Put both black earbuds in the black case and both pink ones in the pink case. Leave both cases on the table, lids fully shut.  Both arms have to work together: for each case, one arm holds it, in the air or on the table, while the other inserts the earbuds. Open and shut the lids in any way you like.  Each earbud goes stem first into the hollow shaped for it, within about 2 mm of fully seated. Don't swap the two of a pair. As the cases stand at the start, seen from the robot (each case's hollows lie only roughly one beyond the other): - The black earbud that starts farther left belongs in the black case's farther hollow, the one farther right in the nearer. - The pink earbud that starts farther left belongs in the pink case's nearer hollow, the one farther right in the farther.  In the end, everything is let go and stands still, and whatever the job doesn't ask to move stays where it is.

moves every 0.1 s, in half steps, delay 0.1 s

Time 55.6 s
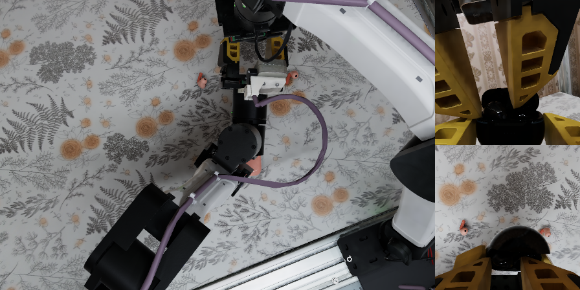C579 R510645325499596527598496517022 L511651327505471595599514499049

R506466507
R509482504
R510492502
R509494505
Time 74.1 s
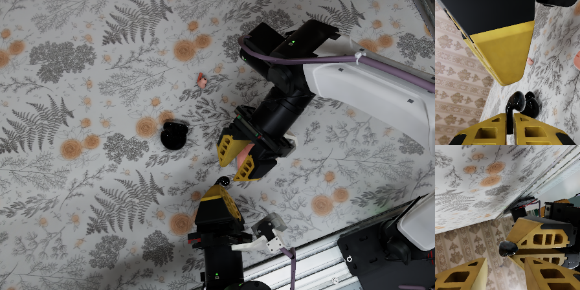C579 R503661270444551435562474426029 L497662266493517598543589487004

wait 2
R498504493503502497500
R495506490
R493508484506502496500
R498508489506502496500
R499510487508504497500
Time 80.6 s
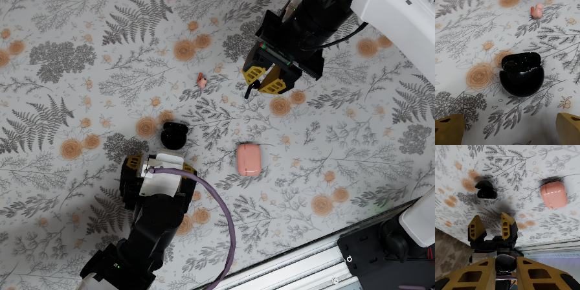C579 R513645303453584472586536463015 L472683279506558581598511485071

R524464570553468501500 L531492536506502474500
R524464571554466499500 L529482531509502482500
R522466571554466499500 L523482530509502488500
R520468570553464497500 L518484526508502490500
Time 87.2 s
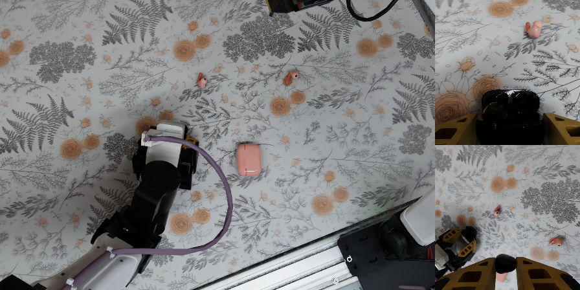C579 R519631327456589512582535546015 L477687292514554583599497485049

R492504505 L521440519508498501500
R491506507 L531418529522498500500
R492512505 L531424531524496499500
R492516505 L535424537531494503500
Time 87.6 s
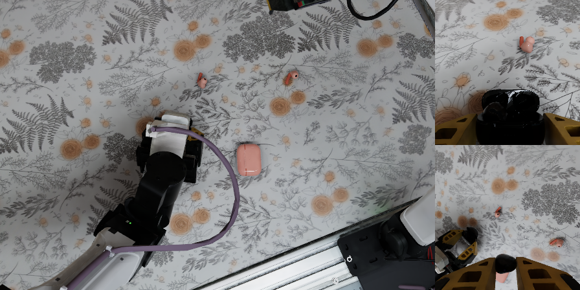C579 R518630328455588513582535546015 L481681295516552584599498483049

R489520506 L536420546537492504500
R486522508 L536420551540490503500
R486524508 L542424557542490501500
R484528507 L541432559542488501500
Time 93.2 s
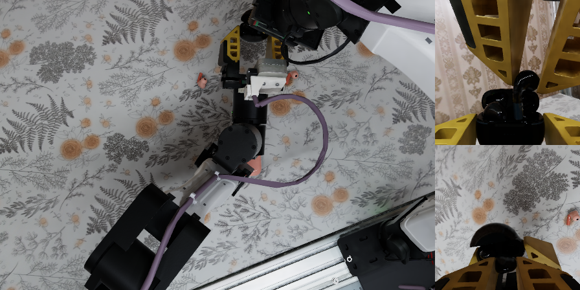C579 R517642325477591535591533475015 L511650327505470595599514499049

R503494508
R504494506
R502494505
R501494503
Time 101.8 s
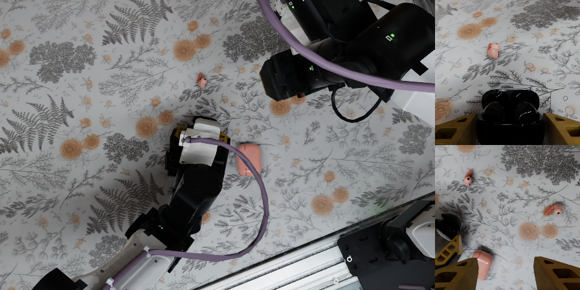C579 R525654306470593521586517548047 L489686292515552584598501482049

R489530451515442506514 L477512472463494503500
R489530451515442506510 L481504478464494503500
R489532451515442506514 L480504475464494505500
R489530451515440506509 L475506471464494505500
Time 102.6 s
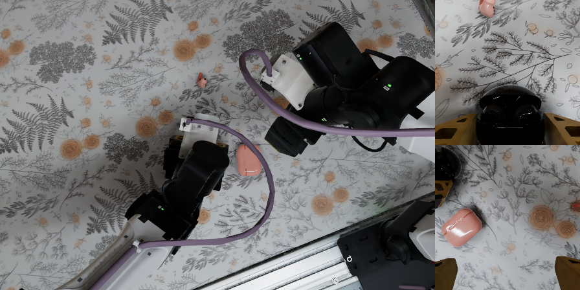C579 R527665294467594511555509583076 L490688288514573566598498482049

R485510473512460509500 L471508465464494510500
R487512472510462508500 L470508462462494509500
R489508474505470508500 L470508467469494507500
R488506476505468508500 L470512467467494508500
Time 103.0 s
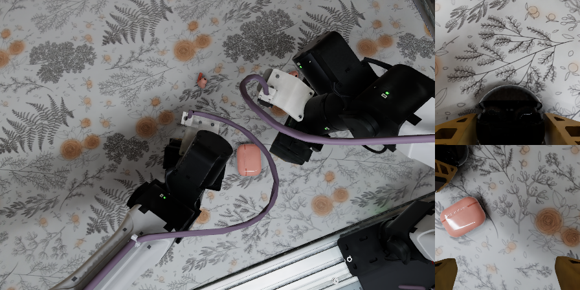C579 R527668292466594509539506592076 L489688286512583555598497482049

R488508476506464507500 L471512465463494512500
R490512475506462507500 L473514466461494513500
R493514474507456505500 L472518468468494511500
R493514474507450503500 L468526466474494511500
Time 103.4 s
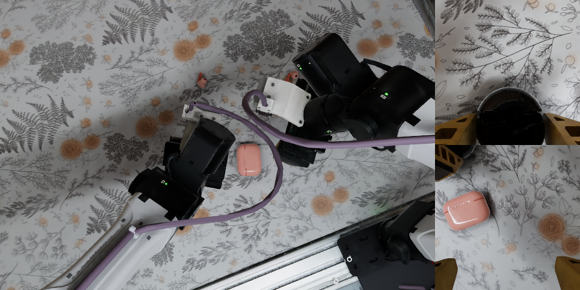C579 R527668291465593507527503596076 L490687285512588547598496482049

R492510477505462504500 L467524470481494510500
R493510478500474504500 L470520478486494509500
R495510481497486503500 L472516483488494508500
R495510481494490504500 L473514485488494508500
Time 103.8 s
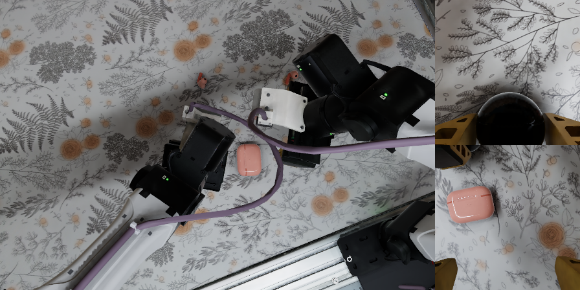C579 R526668290464593505510498599076 L488689282510591541598497482049

R496510481494494504500 L477512487491494507500
R495510481494496504500 L486506492494496504500
R498510484494496504500 L490506494
R496506488 L493504495
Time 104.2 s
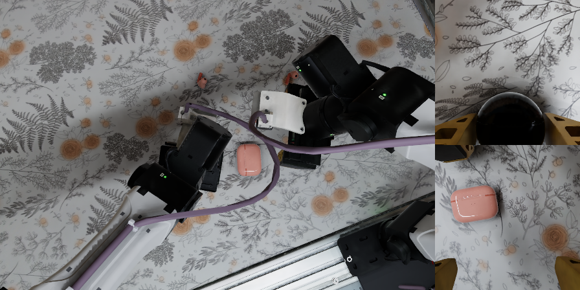C579 R526669289464593503509500600076 L487689282508592539599498484049

R496500494 L495504496
R496498499 L495504496
L497504497
L497504497
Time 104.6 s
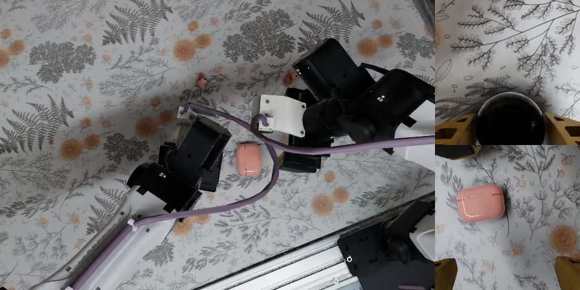C579 R526670288463593501508502600076 L486689282508592538599498484049

L497504497
L497504497
L497504497
L497504497
L497504497
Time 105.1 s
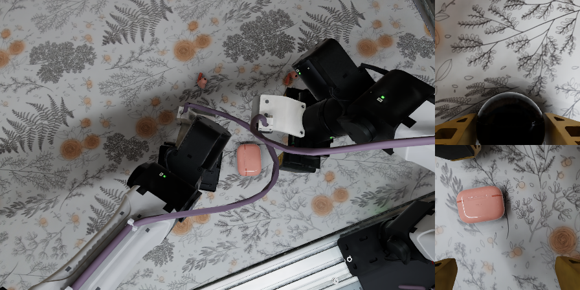C579 R526670288462593501507502600076 L486689282508592538599498484049

L497504497
L497502497
L499502497
L499504497
L499502497499500502517
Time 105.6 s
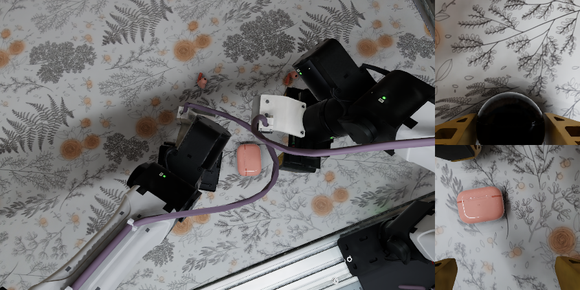C579 R526670288462592501507502600076 L486689282508592538599498484049

L499504497499500502517
L501500498500500500511
L504498501
L505496504
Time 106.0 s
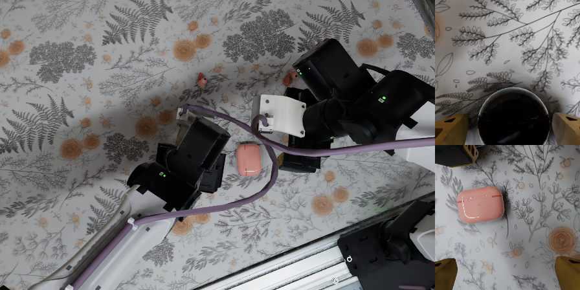C579 R526670288462592501507502600076 L485690281507593537599499484065

L505498504
L503482499
L502468494
L502446490
L502426488
L505404493505500498500
L510386506510500495500
L517372517514498480500
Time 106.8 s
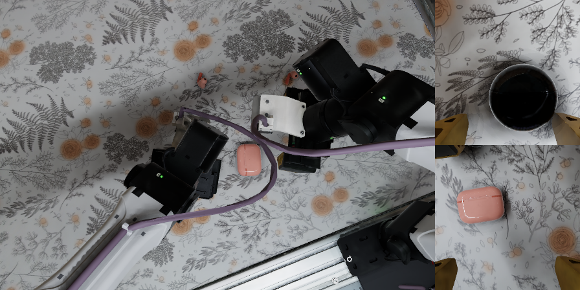C579 R526670288462592501507502600076 L483685277504595532599501485065

L516372515514498469500
L517380507513498456500
L519384507512496447500
L524388509512496442500
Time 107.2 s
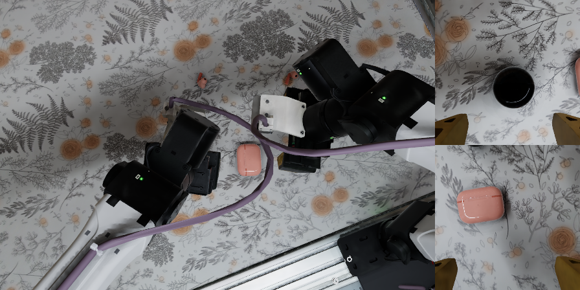C579 R526670288462592501507502600076 L483672278516592535599488488065

L528396505511498440500
R481510484501494498505 L532406502511500438500
R462520466501486498505 L531408503512500436500
R454534463500484500500 L533410509516500437495
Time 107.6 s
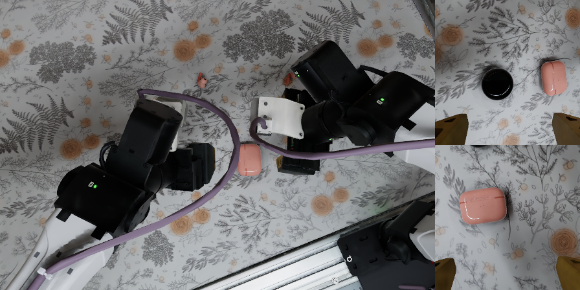C579 R524670286462592500504501600079 L483664278533588535594468492065

R460544476500492500500 L535410514518502443495
R469546492499500497500 L535416514521502450500
R475538499 L533422515522504459500
R479532505501504498500 L529424513522502459500
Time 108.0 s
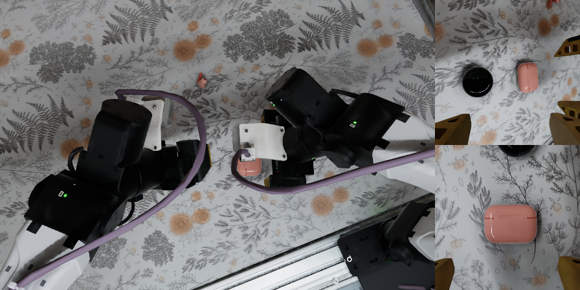C579 R518675279462592496493502600080 L485660277549580535586449496061

R484530507 L524422516522502459500
R488532508501504498500 L522422515523502462500
R491532507 L521422517525502463500
R493526508 L522426515525504469500
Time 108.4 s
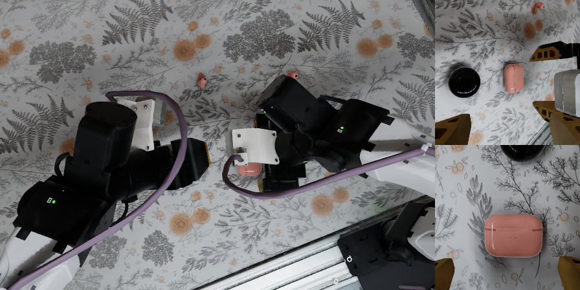C579 R516679279462592496491501600080 L486658277559572537578437498061

R493518508 L523424513524502460500
R495514509499506497500 L522420515525502452500
R497512507499506497500 L518422514526502456500
R499512508497506497500 L520418514527502453500
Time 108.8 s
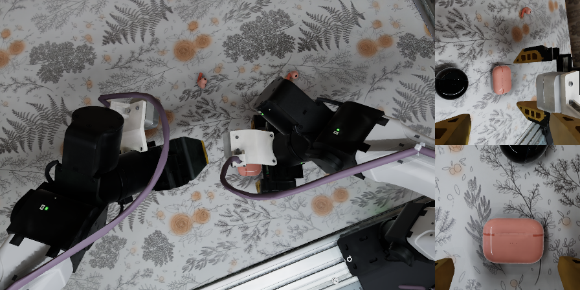C579 R515680279461592496491500600080 L486657277567564538568427502061

R500512506497506497500 L524414516529500447500
R500510506499506497500 L521418512530502456500
R500504506 L518420514530504467500
R500500506 L519416516533506476500
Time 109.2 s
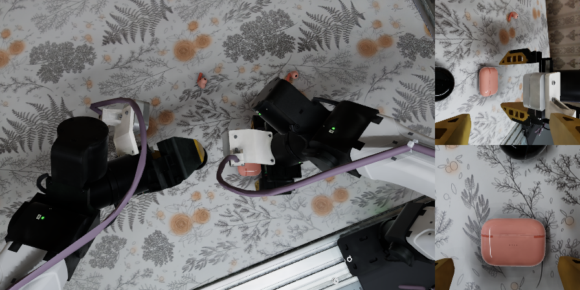C579 R515681279462592496492501600080 L487656278575553541556417504061

L516420513531506482500
L512430507527506487500
L511436504526506489500
L509444505523506490500
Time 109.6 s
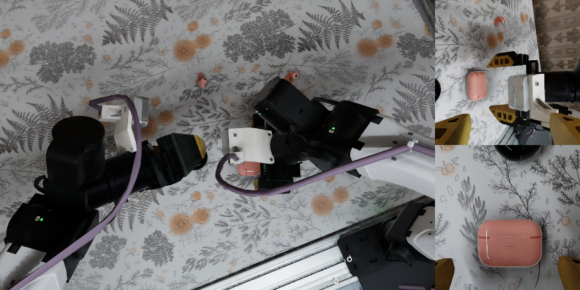C579 R515681280462592497493501600080 L488651278578546543552415499061

L506462507517504494500
L504482506510502497500
L500494504
hold
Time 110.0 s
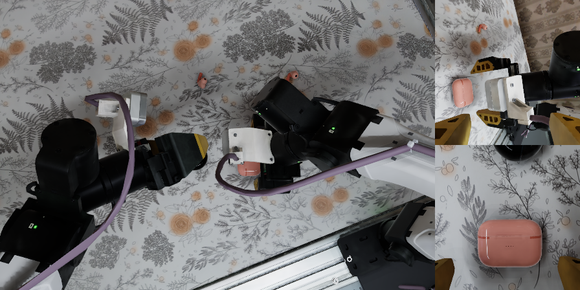C579 R515681280462592497493501600080 L489647279580541544549413492061

hold
hold
hold
R496512500
R492520503502502501500
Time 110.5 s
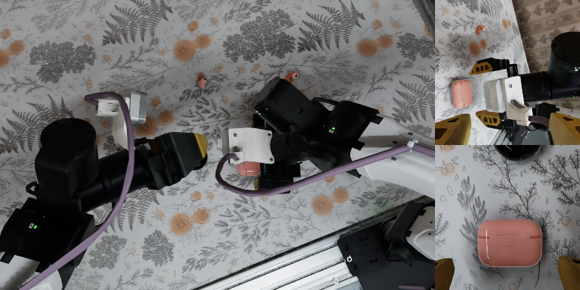C579 R515681280462592497493501600080 L489646279580541545549413491061

R490524505
R489518506
R484512507503502503495
R483512504503502503495
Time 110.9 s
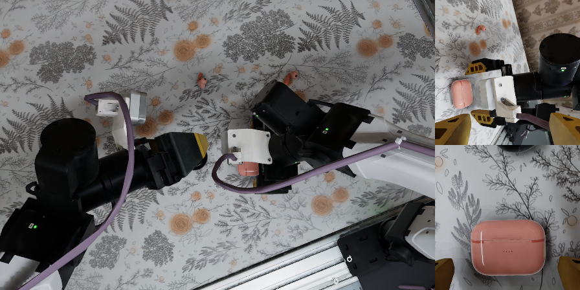C579 R515685280463593497495501600079 L489646279580541545549413491061

R485514501501500503495
R486516499
R487510499
R489504500
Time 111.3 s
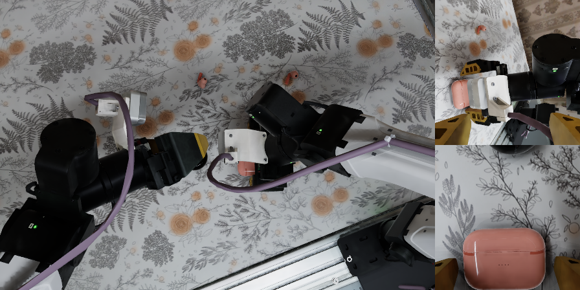C579 R514687281463593497495501600074 L489646279580541545549413491061

R492500499
R494500500
R494500498
R495500496
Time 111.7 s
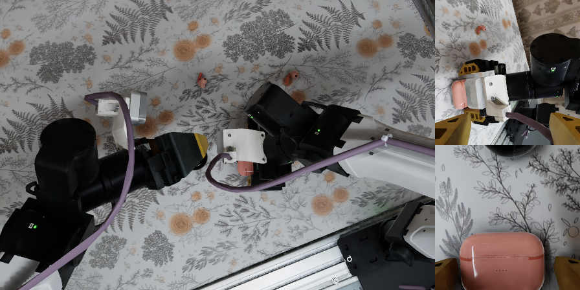C579 R513688281462592498495500600074 L489646279580541545549413491061

R497500497
hold
hold
hold
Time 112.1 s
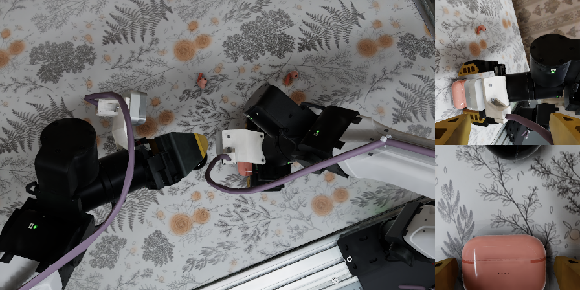C579 R513688281462592498495500600074 L489646279580541545549413491061

R500500500500500500495
R500500500500500500495
R500500500500500500490
R500500500500500500490
R500500500500500500490
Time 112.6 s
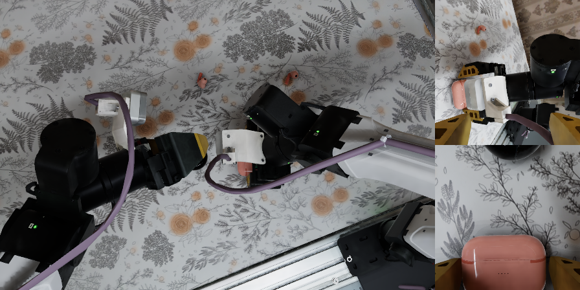C579 R513688281462592498495500600064 L489646279580541545549413491061

R500500500500500500490
R500500500500500500490
R500500500500500500495
R500500500500500500495
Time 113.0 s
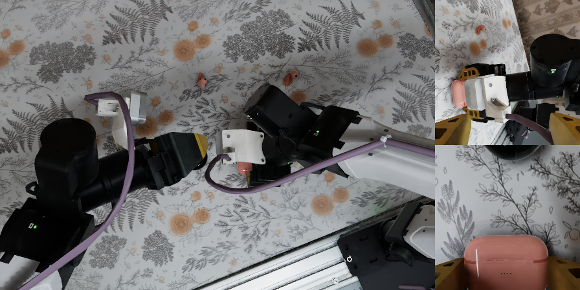C579 R513688281462592498495500600060 L489647279580541545549413491061

R498478499500500500495
R496454500500500500505
R490432505503498514500
R482410508505498532500
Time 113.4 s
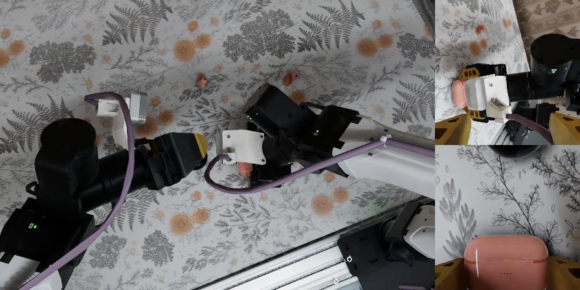C579 R513687280463593497495501600060 L489647279580541545549413491061

R471398514507496548500
R465402512504492555500
R464418510504488557500 L503504503
R461426506505486560500 L504510506
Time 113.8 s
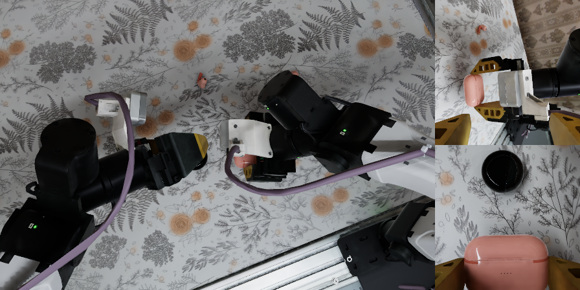C579 R510676282447585500497497600060 L489647279580541545549413491061

R457426507508484563500 L508516512
R453420510513482567500 L512522513
R453420512516482570500 L517532517
R454420512517484573500 L522536519
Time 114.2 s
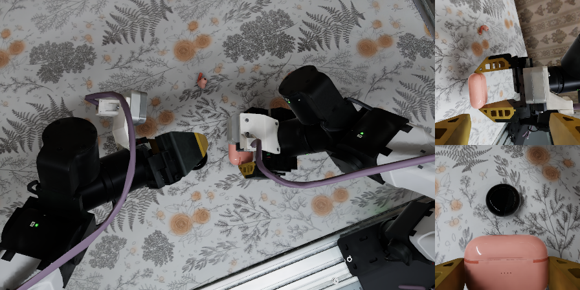C579 R507672283427568498494497600060 L489648280579542545550414492061

R459424512517484573500 L526536521
R463424512517486573500 L530536516
R468428511515488560500 L526528510
R476438508514490542500 L525526508
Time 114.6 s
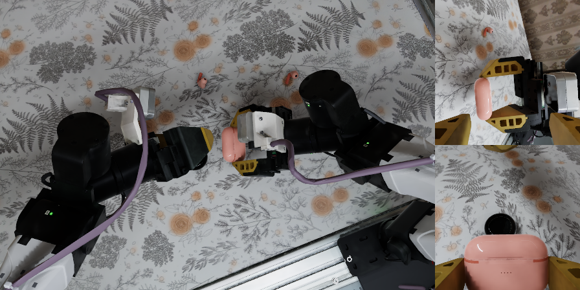C579 R504669284413550498493493600060 L491652283579542545551414491061

R480440507514490531500 L523526507
R486450508511492521500 L522530504
R492462503507494516500 L521532502
R494470504506496513500 L521532502
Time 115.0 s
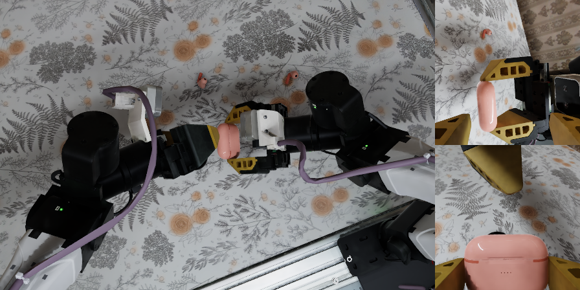C579 R502665284408540497492489599060 L493653284579541546551414490061

R496474505505496510500 L520532499
R497480503504498506500 L520534497
R497488501 L519534496
R497490501 L517532496495500496500
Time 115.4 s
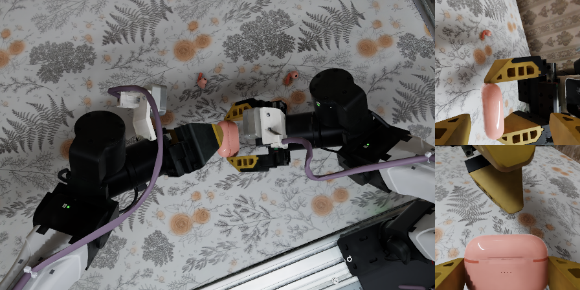C579 R502663285407536496491488599060 L495654285579540546550414489061

R497490501 L513530494494500498500
R497490501 L511528494494500498500
R497492501 L511526494494500498500
R499496502 L511526494494500498500
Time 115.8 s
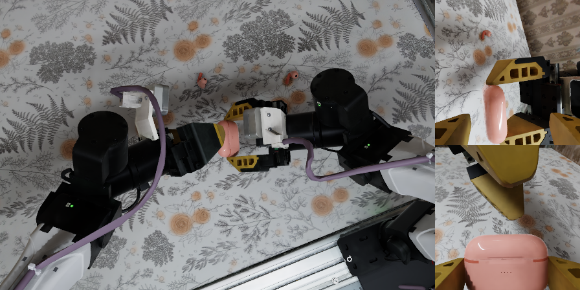C579 R502662285407536496491487599060 L495655285579540546550414489061

L512526492494500498500
L509524493494500498500
L504514495
hold
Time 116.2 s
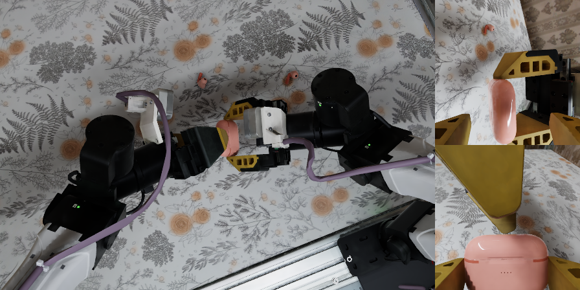C579 R502662285406535497491486599060 L497659284579541545550414492061

hold
hold
hold
hold
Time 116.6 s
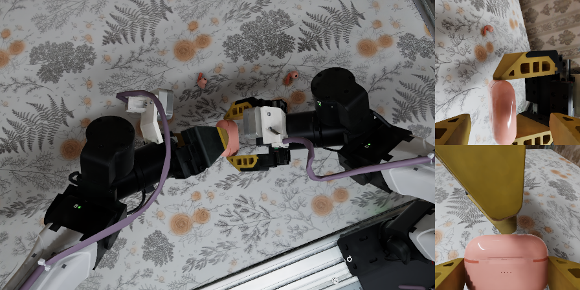C579 R502662285407536496491487599060 L497658284579540546549413491061

hold
hold
L510516502500500504500
L519530501
L520540504502500507500
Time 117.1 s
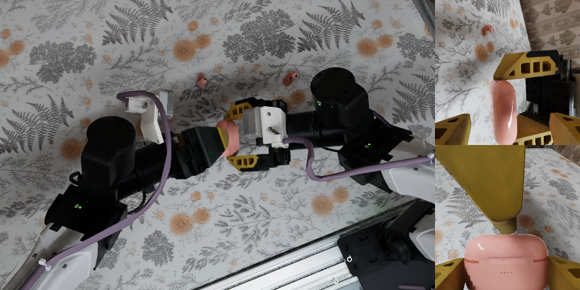C579 R502662285407536496491487599060 L497659284579541546550414491061

L516542504502500507500
L501528509505498504500
L492518510506498502500
L488510508506500502500
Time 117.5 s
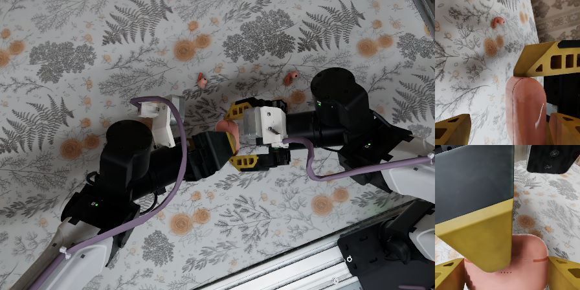C579 R502662285407536496491487599060 L500666284578544545552415493061

L486508509
L487506506
L485506505
L483504504
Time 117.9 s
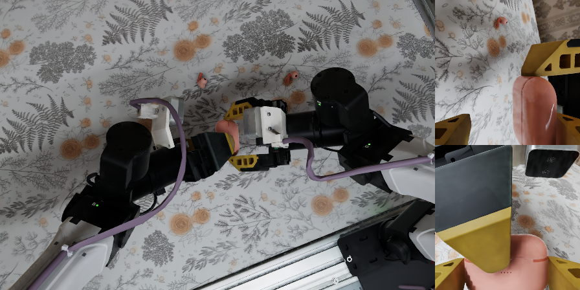C579 R502662285407536496491487599060 L499667284578544545552415493061

L481504504
L478504502
L476506501
L472506500
